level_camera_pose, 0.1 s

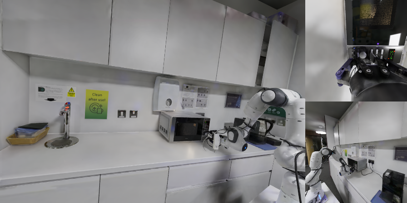R 590 387 1190, -43 8 90, -3 -100 8, 45. Camera 480, 1 9 100, 100 -10 0
R648597547457508590497400508045

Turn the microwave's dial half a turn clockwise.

R648598551459511591496401510044
